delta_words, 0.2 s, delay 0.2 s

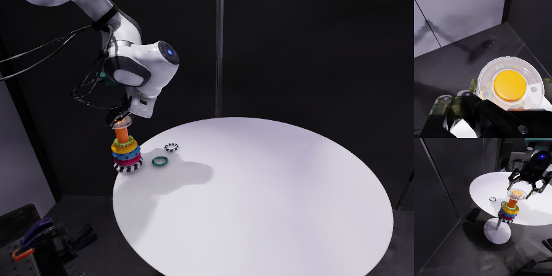R -305 356 752, -61 71 34, 51 2 86, 85. Camera 539, -1 49 87, 100 2 0

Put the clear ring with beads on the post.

R right 2 down 40 away 2 tipaway 2 ccw 1 tipright 1 close 40
